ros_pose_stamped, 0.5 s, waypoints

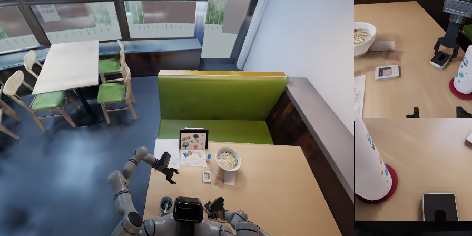R 174 -209 21, 27 21 -94, 61 -79 -1, 65. L 341 63 157, -16 -69 -71, -97 23 -1, 64. Camera -73 56 1288, 65 2 -76, 6 -100 2
right_pose: {position: {x: 0.1741, y: -0.2086, z: 0.0207}, orientation: {x: -0.932, y: -0.319, z: -0.162, w: 0.058}}
right_gripper: {position: 0.0649}
left_pose: {position: {x: 0.3406, y: 0.0633, z: 0.1566}, orientation: {x: 0.574, y: -0.725, z: 0.239, w: 0.297}}
left_gripper: {position: 0.0643}

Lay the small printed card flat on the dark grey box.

right_pose: {position: {x: 0.1953, y: -0.2070, z: 0.0496}, orientation: {x: -0.943, y: -0.285, z: -0.165, w: 0.058}}
right_gripper: {position: 0.0656}
left_pose: {position: {x: 0.3406, y: 0.0630, z: 0.1566}, orientation: {x: 0.573, y: -0.725, z: 0.239, w: 0.297}}
left_gripper: {position: 0.0656}
